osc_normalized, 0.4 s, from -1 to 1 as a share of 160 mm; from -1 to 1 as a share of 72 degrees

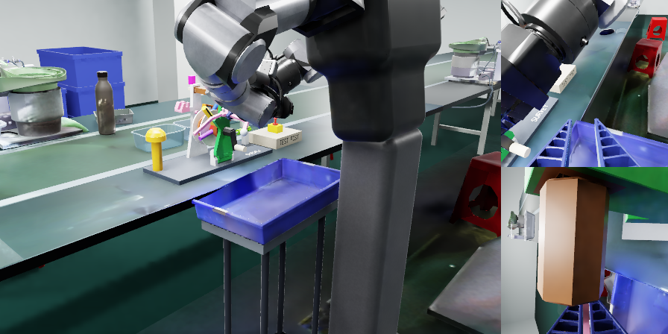R 326 121 184, 30 85 -43, 10 -48 -87, 8. L 206 58 213, 38 -90 -20, -92 -39 -3, 25. Camera -569 1004 473, 64 -69 -33, -73 -68 1

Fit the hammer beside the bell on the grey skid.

[0.000, 0.000, 0.000, 0.000, 0.000, 0.000, 1.00, 0.194, 0.240, 0.024, 0.049, -0.120, 0.192, 0.49]
